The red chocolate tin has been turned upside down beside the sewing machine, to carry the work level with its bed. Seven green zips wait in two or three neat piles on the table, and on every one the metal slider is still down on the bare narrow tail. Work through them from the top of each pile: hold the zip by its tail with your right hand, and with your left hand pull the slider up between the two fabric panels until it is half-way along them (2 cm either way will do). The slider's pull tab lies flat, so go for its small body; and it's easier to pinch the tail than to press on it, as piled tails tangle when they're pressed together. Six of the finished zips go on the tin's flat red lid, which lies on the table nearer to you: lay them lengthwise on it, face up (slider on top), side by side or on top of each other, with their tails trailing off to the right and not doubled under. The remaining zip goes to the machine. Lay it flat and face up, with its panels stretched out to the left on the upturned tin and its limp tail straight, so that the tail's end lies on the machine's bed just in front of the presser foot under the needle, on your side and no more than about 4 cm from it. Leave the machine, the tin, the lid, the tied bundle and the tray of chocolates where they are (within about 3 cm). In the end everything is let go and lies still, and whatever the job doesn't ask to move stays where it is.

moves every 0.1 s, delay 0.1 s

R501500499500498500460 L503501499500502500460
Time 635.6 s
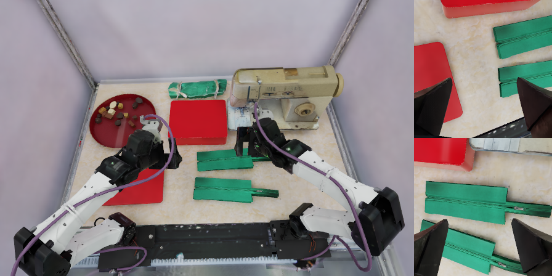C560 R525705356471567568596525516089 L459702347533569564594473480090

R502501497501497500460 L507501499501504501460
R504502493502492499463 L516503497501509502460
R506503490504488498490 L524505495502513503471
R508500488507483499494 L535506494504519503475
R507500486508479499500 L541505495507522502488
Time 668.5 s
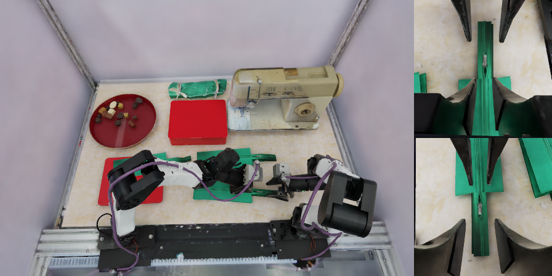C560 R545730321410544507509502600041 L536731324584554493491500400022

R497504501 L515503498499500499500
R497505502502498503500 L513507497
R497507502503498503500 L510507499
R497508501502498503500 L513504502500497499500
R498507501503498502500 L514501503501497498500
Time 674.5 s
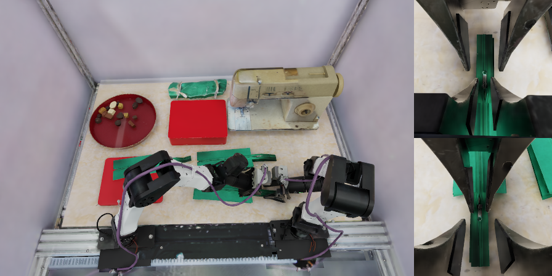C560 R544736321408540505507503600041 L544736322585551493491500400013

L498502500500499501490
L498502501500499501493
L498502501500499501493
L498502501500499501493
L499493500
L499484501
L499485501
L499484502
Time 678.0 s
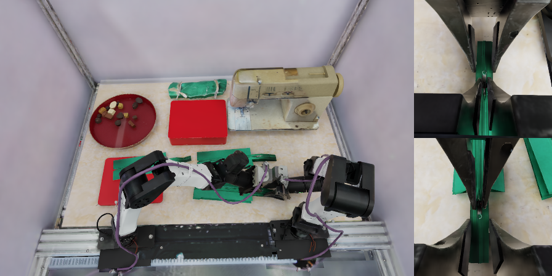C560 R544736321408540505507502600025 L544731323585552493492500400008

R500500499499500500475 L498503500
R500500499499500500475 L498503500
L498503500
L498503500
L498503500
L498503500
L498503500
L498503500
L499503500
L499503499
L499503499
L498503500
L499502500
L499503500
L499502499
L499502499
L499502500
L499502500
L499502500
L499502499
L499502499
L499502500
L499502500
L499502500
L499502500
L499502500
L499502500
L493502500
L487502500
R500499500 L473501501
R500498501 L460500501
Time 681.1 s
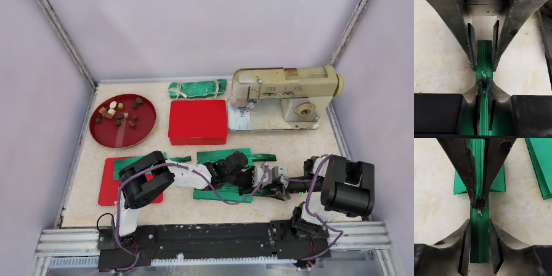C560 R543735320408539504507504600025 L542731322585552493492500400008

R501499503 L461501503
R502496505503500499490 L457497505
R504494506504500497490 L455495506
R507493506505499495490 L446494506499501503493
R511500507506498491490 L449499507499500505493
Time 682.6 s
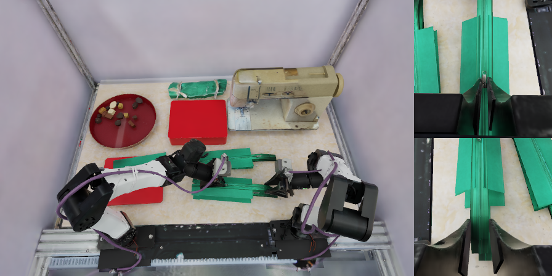C560 R542721319407537504507507599025 L509718324584553492491499400008

R505501508505499497517 L489496505499499499493
R505502508506499497500 L483494503
R504502507506499497500 L472492500500499498493
R503502506505500498500 L464490497500500498493
R502502505504500499500 L468489495500501497493
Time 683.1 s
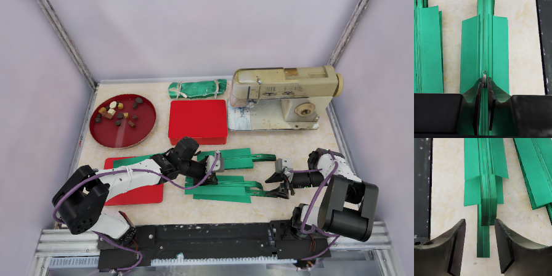C560 R543721320408539504506506600041 L499720327582557497499497400008

R501501505503500499500 L467490494499502497493
R500501503 L465494492498503497493
L461496491497502498493
L472495490498504497493
R500501499 L473495489498504497493
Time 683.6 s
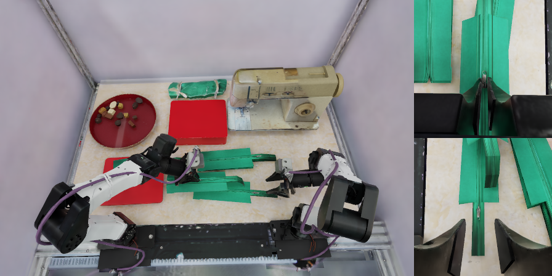C560 R544722322409540505506501600041 L483718330581559502506496400008

R500503499 L471495489498504497493
R500504499 L462496490497503498493
R500504498 L473495490498504497493
R500509497498500500500 L474495488497505497493
R501512497498501499500 L473493489498505496493
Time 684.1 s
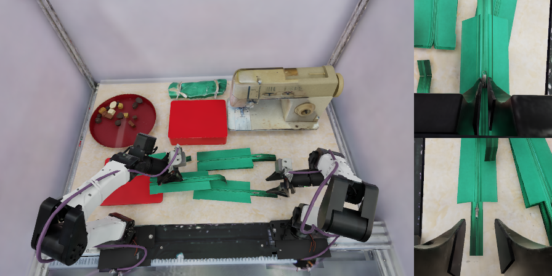C560 R544722322409540506506501600041 L470719330579561503509494401008

R501516496 L465490494498503495493
R501515494497501499500 L476487496500504494493
R500518492496501499500 L478487496501505494493
R501519493496501498500 L476490494500505494493
R501522492495501498500 L468490497499502495493
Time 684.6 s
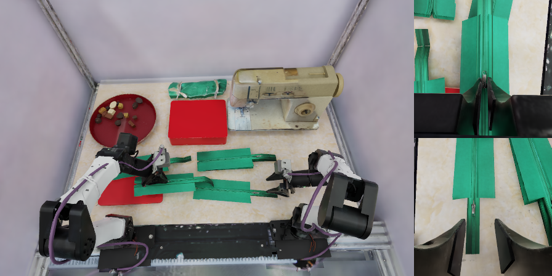C560 R545726323410543507507498600041 L454720329577564503512490401008

R500519493495501499500 L477489498500503494493
R500516493496501499500 L479493497500504494493
R500514493496501499500 L476499497501503495493
R500513492496501499500 L469503499500501495493
R499511491495501500500 L468508500501501497493
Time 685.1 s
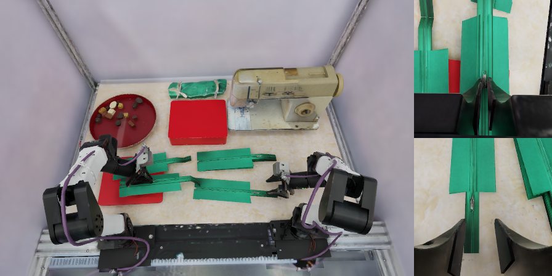C560 R546730324411545507507498600041 L440721329578563504516487402008

R498509490495501501500 L471511500501502498493
R498507491495501501500 L476512500501503499493
R498506490495501501500 L484508501501503499493
R498505490495501501500 L487506502501503499493
R497505490495501501500 L489505502
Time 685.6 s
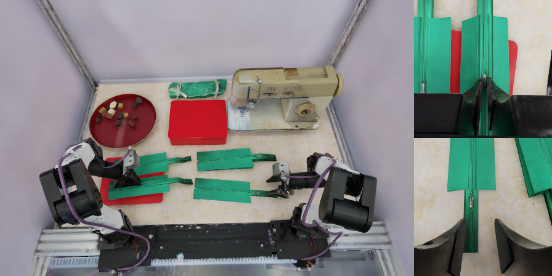C560 R546732324411545507508499600041 L430726329578563504516487402008

R498504491496500501500 L489505502500500498493
R499503495 L491504502
R499501498 L493502502
L494502503
L495502503
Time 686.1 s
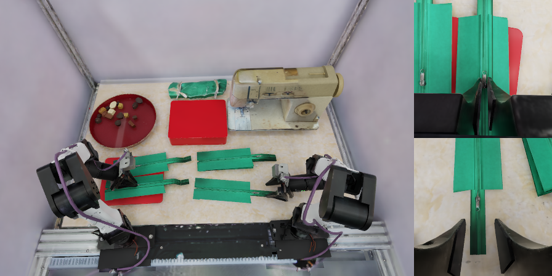C560 R545733321411544506508503600041 L426729329578563504516487402008

L496502502500500499493
L497503503
L498503504
L499503504
L499502504
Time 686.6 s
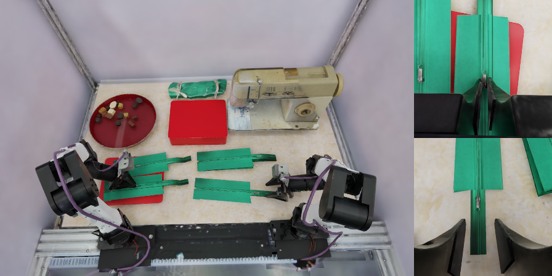C560 R545733321411545506508503600041 L425730329577563503516486402008

L500501504
L500501504
L500501504
L500500503
L500499503
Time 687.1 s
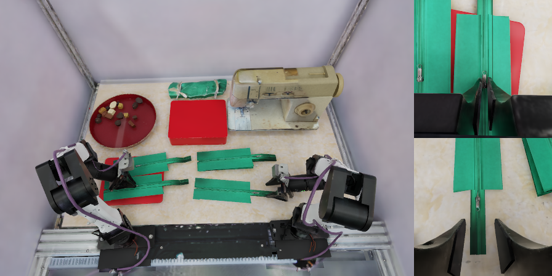C560 R545733321411545506508502600041 L425731329577563503516486402008

L500498504
L500498503
L500498503
L501498503
L501498502
L501499502
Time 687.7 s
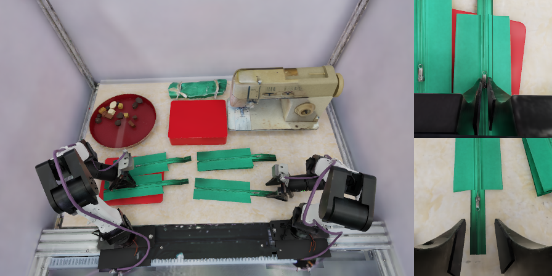C560 R545733321411545506508502600041 L425731330577563504516486402008

hold
hold
hold
hold
hold
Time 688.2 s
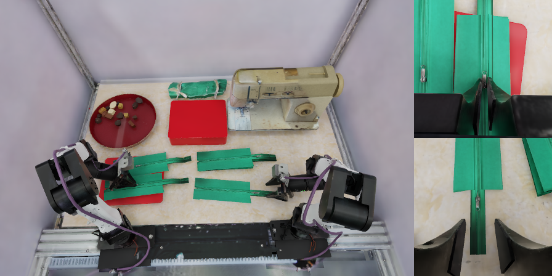C560 R545733321411545506508502600041 L425731330578562504516486402008

hold
L500500500500500500515
L500500500500500500515
L500500500500500500513
hold
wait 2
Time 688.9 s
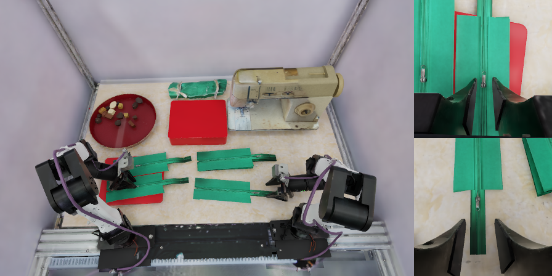C560 R545733321411545506508502600041 L425731330578562504516486402022

hold
L500492499
L500482500
L502477499
L505473497
L518479493499501499500
L530486492498502498500
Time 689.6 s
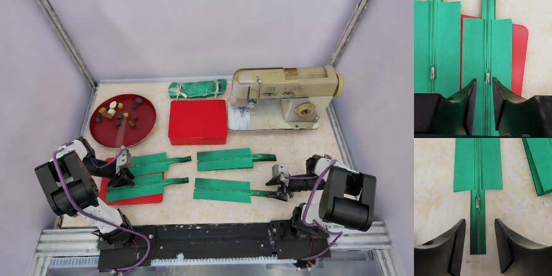C560 R545733321411545506508502600041 L424727332577563506517489402022

L543492492498502497500
L550498490497501496500
L549501493498499497500
L548501497499498498500
L548502500499497498500
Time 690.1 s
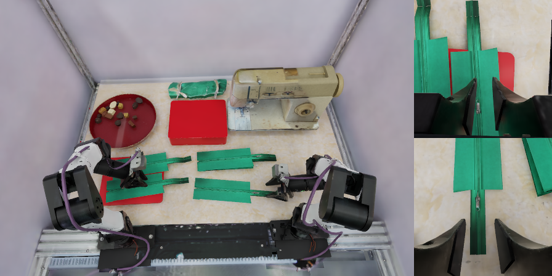C560 R545733321411545506508502600041 L441724328578562501507491401022

L548502502499496497500
L534502503498495497500
L534502505498494497500
L537502505499495497500
L546503502500497497500
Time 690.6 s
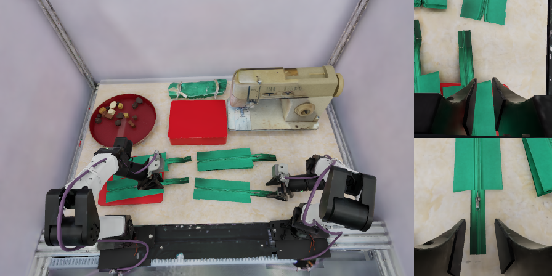C560 R545733321411545506508502600041 L456725327579561498505490401022

L536500504501497497500
L535500509501495498500
L536501510501495498500
L544503507502496499500
L533504507502496500500
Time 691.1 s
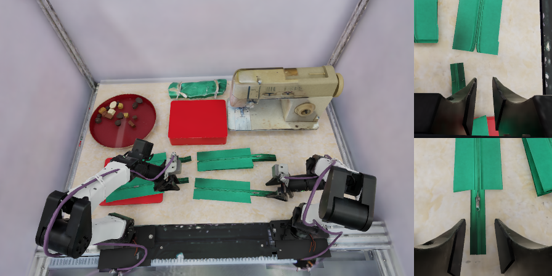C560 R545733321411545506508502600041 L469725324581558495501490400022

L533504511503494500500
L535504512503494500500
L544505510503495499500
L535504509503495499500
L535501513504494498500
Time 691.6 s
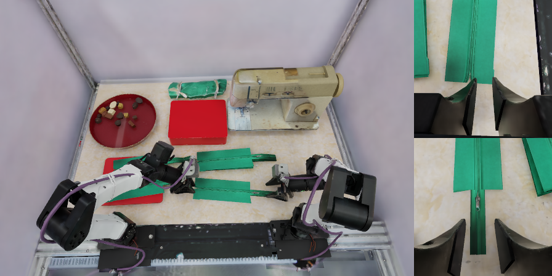C560 R545733321411545506508502600041 L483727322581558491496490401022

L539497515506494497500
L548497513506496497500
L541493514507496496500
L543488519508495495500
L546487519508494494500
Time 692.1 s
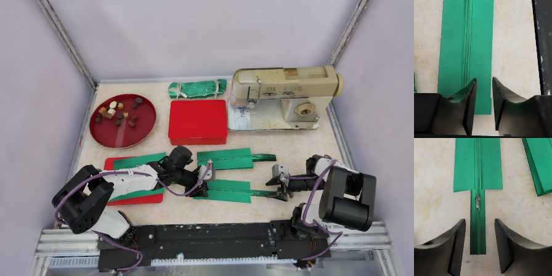C560 R545733321411545506508502600041 L495731320579560489494489401022

L555488516508496494500
L544489514507496494500
L544489515507495494500
L546488515507495493500
L556489514507496493500
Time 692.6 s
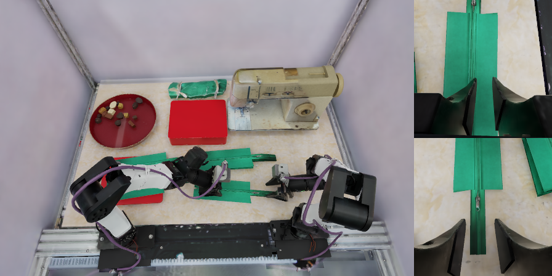C560 R545733321411545506508502600041 L510732321580559489492492401022

L545488512506496493500
L541490513506495493500
L538490513506495493500
L540491512506496493500
L538491510505496493500
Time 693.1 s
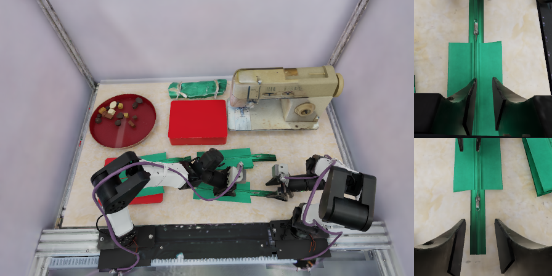C560 R545733321411545506508502600041 L523735321580558488489495401022

L532489510505495493500
L528487510505495493500
L526487510505495493500
L524488510505495493500
L524488509504495493500
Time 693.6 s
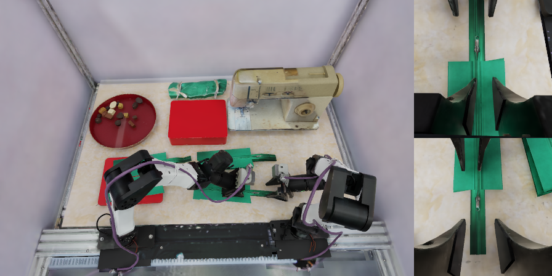C560 R545733321411545506508502600041 L529736321581558488488496401022

L523489509504496493500
L524488509504496493500
L522487509504496493500
L519486508504495494500
L516485507504495494500
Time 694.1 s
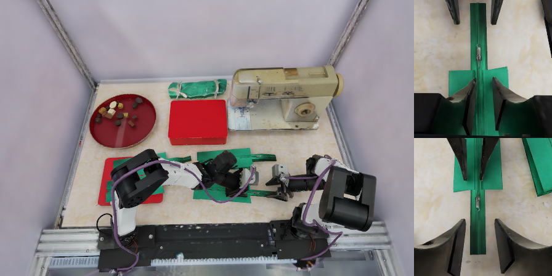C560 R545733321411545506508502600041 L532737321581557488488496401022

L515485507504495494500
L514485508504495494500
L514485508504495494500
L513486507504496494500
L510488506503497495500
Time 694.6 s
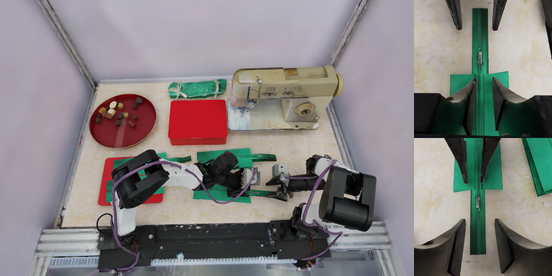C560 R545733321411545506508502600041 L533736322582556490490498401022

L506491505502498496500
L503495503
L501497501
L499499500
hold
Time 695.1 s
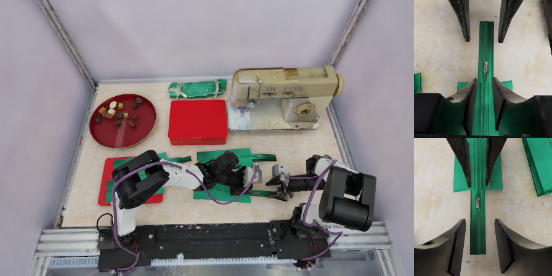C560 R545733321411545506508502600041 L536734323585553494493500400022

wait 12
L499500498
R496501499500500502500 L504501498
R492503498500500503500 L509502498500501501500
R492503498500500503500 L509503499
R491503498499501504500 L512504499
R492503501499502504500 L513508499499501501500
R491503501499501505500 L513512499
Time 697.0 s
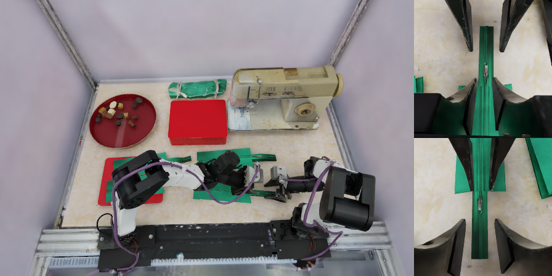C560 R544734321410544506507502600041 L538732323585551493492501400022

R490503500499501505500 L512514499
R492504501499501504500 L509513498
R494505500499501503500 L508512499
R496504502499501503500 L507511499
R497503501499501503500 L507510500
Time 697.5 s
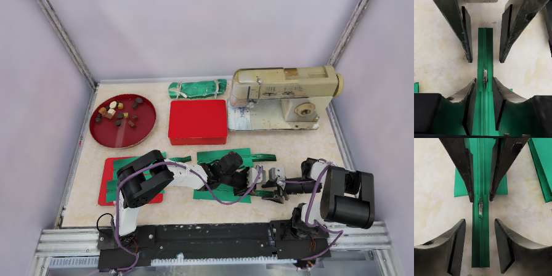C560 R542736321409542506507501600041 L539735323585552492491500400022

R497501501 L507508501
R497500500 L507505501
R497499500 L507505501
R497499499 L506504500
R497499499 L504502501
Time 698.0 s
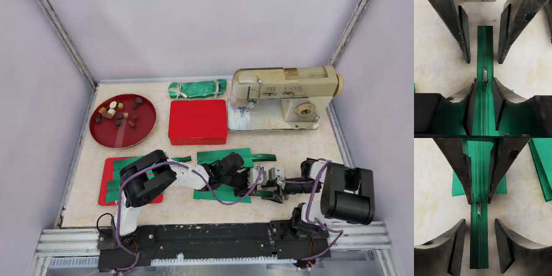C560 R542737321409541506507501600041 L540737322584553491490499400022

R498499499 L503499502
R498499500 L502498503
L501499502
L499501502
L499502501
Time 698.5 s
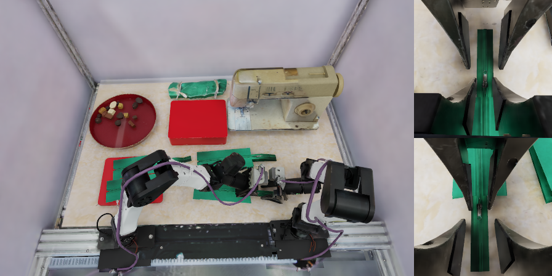C560 R541737321408539507508502600041 L541737323585553492491499400022

L499502501
hold
hold
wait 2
L499500499500501500495
L499500498500501500495
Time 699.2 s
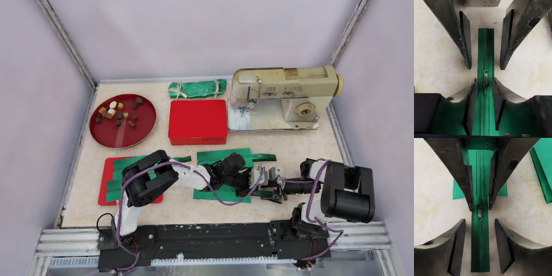C560 R541737321408539506508503600041 L541737323585553492491500400021

L499502498
L499504498
L499505498
L499505498
L498504498
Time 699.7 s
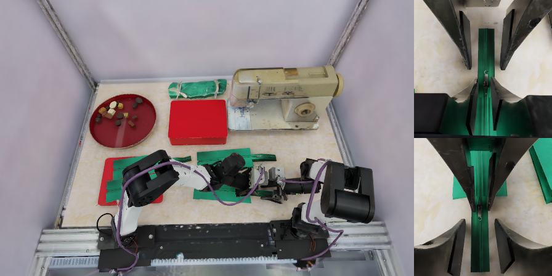C560 R541737321408539506508502600041 L541737323585553492491500400017

L498503498
L498503498
L498503498
L498503498
L498503498
L498503498
L498503498
L498503498
L498503498
L498503498
L498503498
L498503498
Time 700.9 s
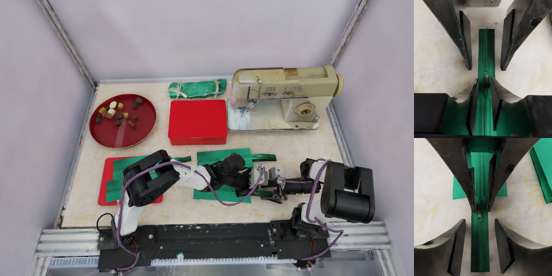C560 R541737321408539506508502600041 L542738323585552492491500400017

L498503498
L498503498
L498503499
L498503499
L498503499
L498502499
L498503499
L498503499
L498502499
L498502499
L498502499
L498502499
L498502499500500501483
L498502499500500501483
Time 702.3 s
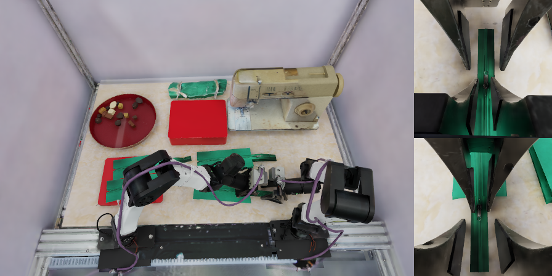C560 R541737321408539506508502600041 L542738323585552492490500400014

L498503500500499502490
L498503500500499502493
L498503500500499502493
L498502500500499502493
L498494500
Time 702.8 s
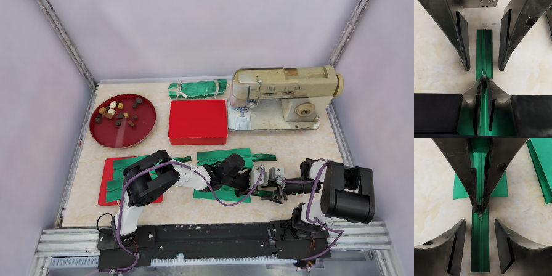C560 R541737321408539506508502600041 L542738322585552491490500401008

L498486500
L498486500
L499487500
L502487501
L503487502
L503487502
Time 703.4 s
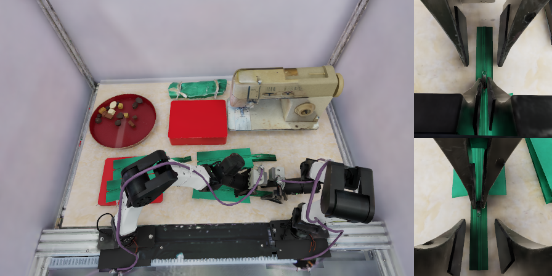C560 R541737321408539506508502600041 L540737322584554491490499400008

L504487502
L504487502
L505487503
L506488503502500496493
L507488503502500496493
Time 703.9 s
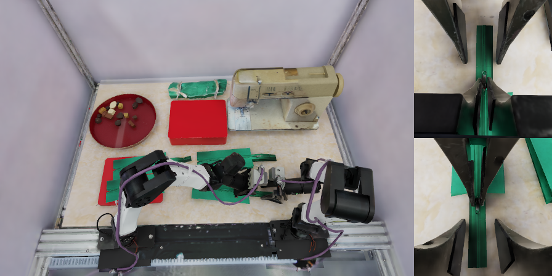C560 R541737321408539506508502600041 L539737322582556491490498400008

L507488504502500495493
L507488504502500495493
L507489504502500495493
L507489503502500495493
L507489503502500495493
L507489503502500496493
L505492503501500497493
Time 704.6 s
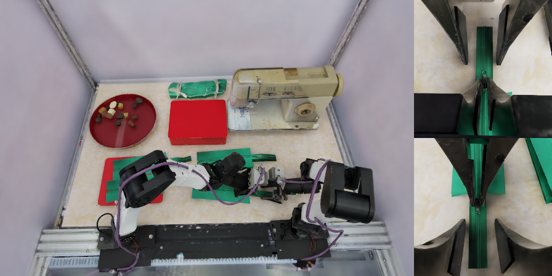C560 R541737321408539506508502600041 L540736322583555492491499400008

L503495502
hold
L499502499
L499502499
L499502499
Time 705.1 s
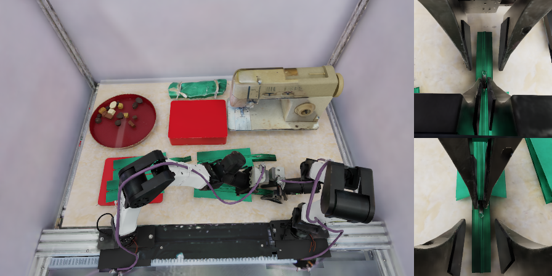C560 R541737321408539506508502600041 L541734323584553492491500400008

L499502499
L499502499
L499502499
R500500499500500499460 L499502499
R500500500500500499460 L499502499
R500500500500500499471 L499502499
R500500499499500500476 L499502500
R500500499499500500476 L499502500
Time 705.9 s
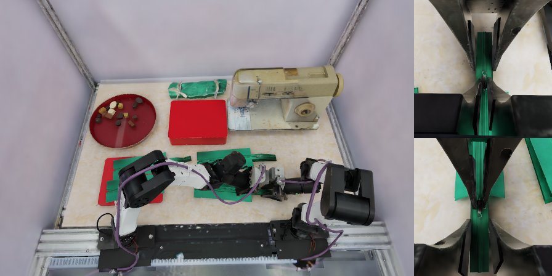C560 R541737321409540507508502600025 L541734322584553492490500400008

R500500499499500500475 L499502500
L499502500
L499502500
L499502500
L499502500
L499502500
L499502500
L499502500
L499502500
L499502500
L499502500
L499502500
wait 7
L493501501
L488501501
L473501502
R500499500 L459500501
R501499501 L458499502
R502496503 L453497504
R506496504502500496490 L448497505
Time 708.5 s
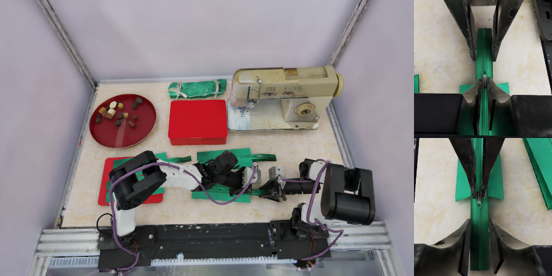C560 R539734320406534506508505600025 L535731321586550491490499400008

R509497505503499492490 L439497507500500504493
R510499505504499491490 L446500507500499505493
R508489505503499493490 L449489507500500503493
R507480503503500495490 L448481505
R506475503502499496490 L452477505
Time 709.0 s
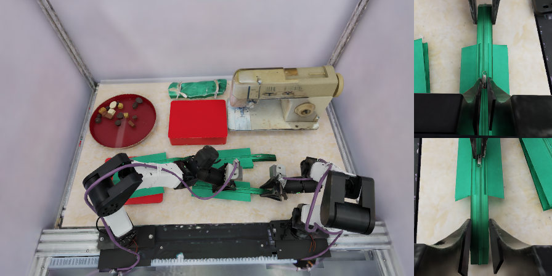C560 R540731320407537506508505600025 L518727324585552491490500401008

R505474502502500496490 L460477502
R504484500501499497490 L476487500
R504492499501499497490 L486495498
R504498501 L492501499
R503499502502500498490 L495503501
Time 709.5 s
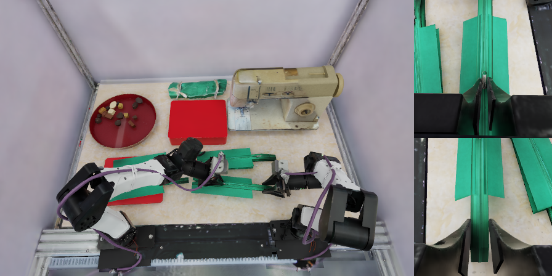C560 R540723320408538506508505600025 L508719325585552491490499400008

R503498504503500498517 L494502502
R502498505503500499517 L493502503
R502497505503500499517 L484502506501499501493
R502497507504500499500 L476501507500498500493
R501498506504500500500 L465500508499498500493
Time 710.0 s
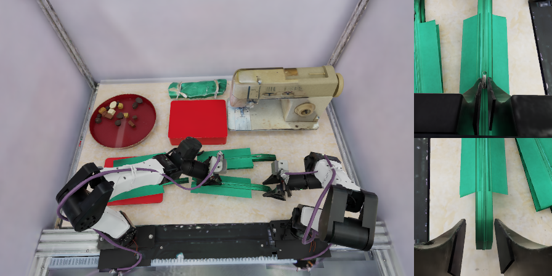C560 R541723320408540505508506600041 L506719326585553492491499400008

R500500504 L456501508499498500493
L457504507498498501493
L456505503497499501493
L456507497496501501493
L453508496495502500493
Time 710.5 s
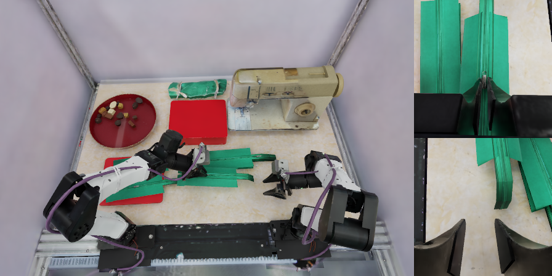C560 R541723321409540505507503600041 L492717334585553501500501400008

L463507493495503500493
R500502500 L465507492495504499493
R500503499 L464505491495504499493
R500504499500501500500 L458502496495502498493
R500504498 L467499496496502497493
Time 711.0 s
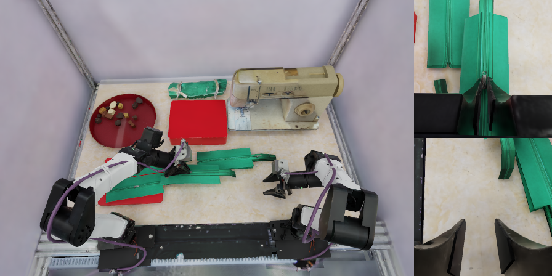C560 R541723321409540506507502600041 L473720338582556504506499400008

R501508498 L470495497497503496493
R501512497498501499500 L470496497497504495493
R502515497498501498500 L463497500496502495493
R501513497 L471498497495502495493
R502515497499501497500 L472498495495503495493
